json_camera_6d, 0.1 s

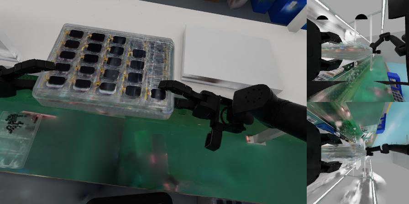R 20 -36 553, -95 -32 5, 11 -47 -87, 58. L -298 -88 538, 94 -22 25, -12 47 87, 58. Camera 912, 11 -46 -88
{"right": {"position": [0.020, -0.036, 0.553], "rotation": [-0.303, 0.821, -0.485, 0.114, -0.474, -0.873], "gripper": 0.058}, "left": {"position": [-0.298, -0.088, 0.538], "rotation": [0.310, 0.856, -0.415, -0.123, 0.468, 0.875], "gripper": 0.058}}

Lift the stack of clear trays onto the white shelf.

{"right": {"position": [0.021, -0.040, 0.557], "rotation": [-0.309, 0.823, -0.476, 0.116, -0.464, -0.878], "gripper": 0.017}, "left": {"position": [-0.297, -0.087, 0.542], "rotation": [0.304, 0.857, -0.415, -0.114, 0.465, 0.878], "gripper": 0.017}}
